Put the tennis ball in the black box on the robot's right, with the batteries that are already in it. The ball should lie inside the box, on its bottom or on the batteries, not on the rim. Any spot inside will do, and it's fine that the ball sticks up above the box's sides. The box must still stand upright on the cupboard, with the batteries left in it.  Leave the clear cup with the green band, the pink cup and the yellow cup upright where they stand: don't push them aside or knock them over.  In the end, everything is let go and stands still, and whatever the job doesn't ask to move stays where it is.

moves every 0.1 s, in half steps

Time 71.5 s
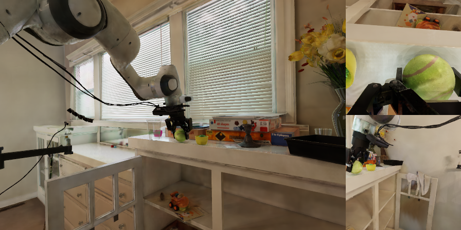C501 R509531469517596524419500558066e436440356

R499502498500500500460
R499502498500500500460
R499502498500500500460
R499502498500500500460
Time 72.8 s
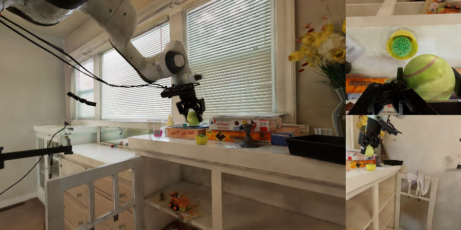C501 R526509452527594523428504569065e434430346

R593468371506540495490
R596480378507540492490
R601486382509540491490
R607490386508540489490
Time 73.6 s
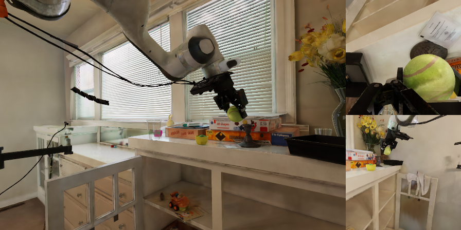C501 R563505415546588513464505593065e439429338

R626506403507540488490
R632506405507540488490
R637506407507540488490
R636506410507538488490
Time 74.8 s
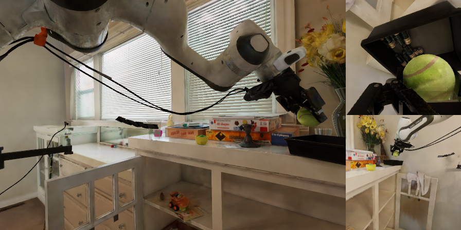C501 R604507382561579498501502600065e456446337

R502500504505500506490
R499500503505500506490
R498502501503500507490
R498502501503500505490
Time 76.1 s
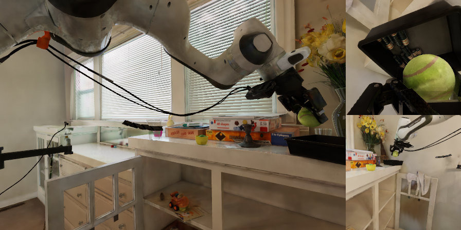C501 R605508382558582499502500600065e458450337

R563554512
R560572513
R549582514
R533576513
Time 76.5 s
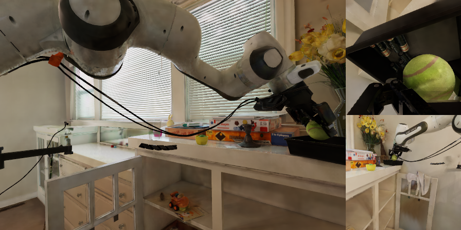C501 R611517383557582499502500600065e464461338

R520562513
R511538514
R508518512502500495490
R507504510502500495490
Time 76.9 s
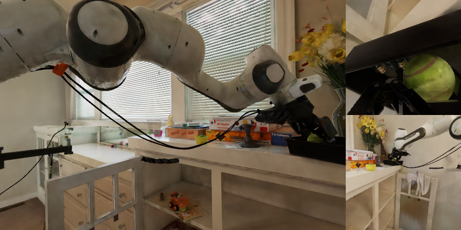C501 R612527384556583498501501600065e466468339

R506496508502500495490
R508494507502500495490
R506496508502500495490
R505496506
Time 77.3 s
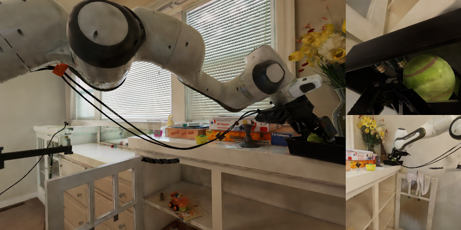C501 R612526384557582498501501600065e466468339

R505498506
R504498505
hold
hold
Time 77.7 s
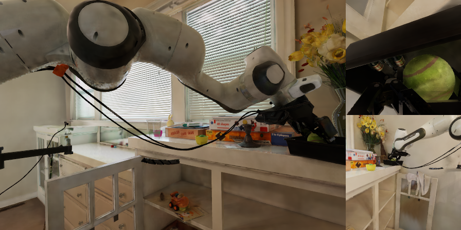C501 R613526385558581499500500600065e466468339

hold
hold
R499498498500502500514
R499498498500502500512
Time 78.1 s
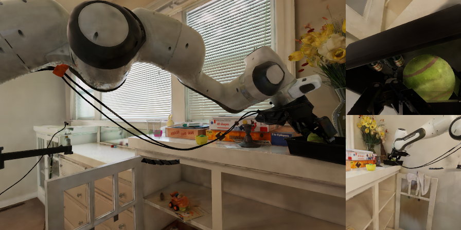C501 R613526385558581500501500600067e466468339

R496490497500502500512
R495484498497500499506
R488462497
R480444496
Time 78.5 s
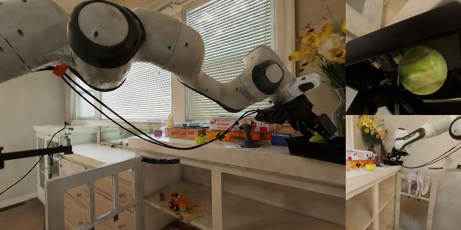C501 R614524386559581500501499600076e466467339

R468412493498500501511
R457392490497502504511
R449388487496502506509
R444394485495502507500
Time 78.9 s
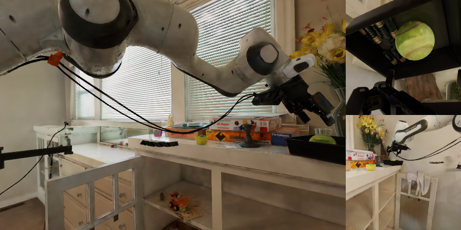C501 R612510387561579501501498600087e463460339

R447420483495500509500
R454444482495500507500
R463474483493500508500
R470494484493500508500
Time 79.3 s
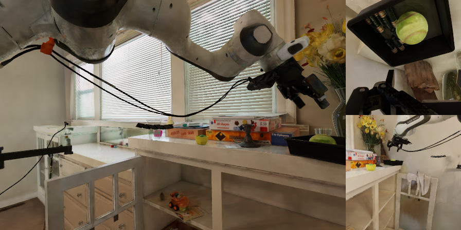C501 R608498387561579501502497600087e459452338

R477504485493500508500
R480506485492500506500
R482504486494498505500
R482500486494498505500
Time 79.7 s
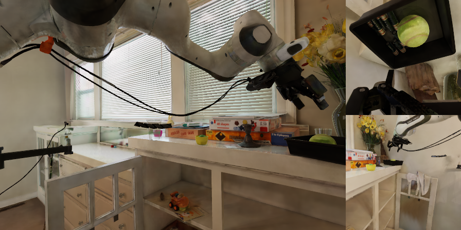C501 R607499386560580501502498600087e459451338

R483498488494498505500
R488496493
R492496497
hold
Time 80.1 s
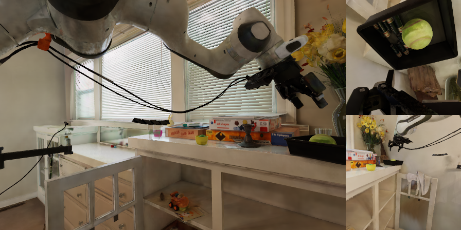C501 R605498385558581499501500600087e458449338

hold
R503504501
R503502501
R504500503
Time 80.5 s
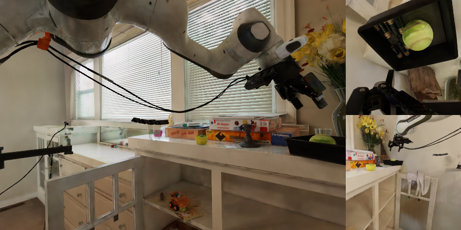C501 R605499385558582499501501600087e458449338

R504500503
R504500503
R504500503
R504500503
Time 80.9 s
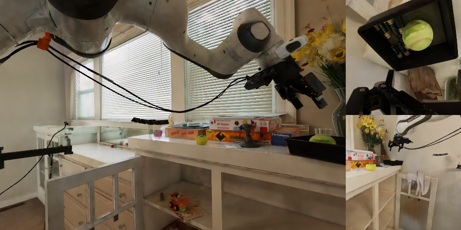C501 R605499385558582499501501600087e458449338

R504500503
R504500503
R504500503
R504500503
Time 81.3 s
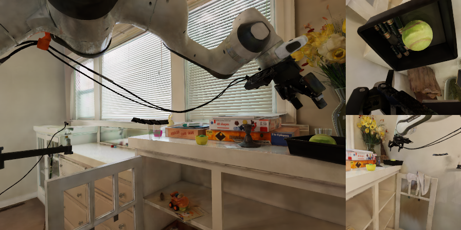C501 R605499385558582499501501600087e458449338

R504500500
R504500500
R504500500
R504500500
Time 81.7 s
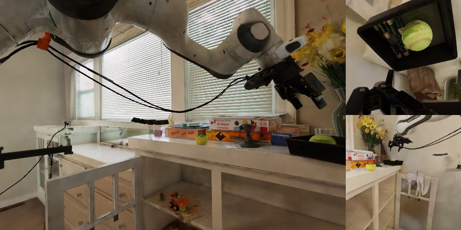C501 R605499385558582499501501600087e458449338

R504500500
R504500500
R504500500
done
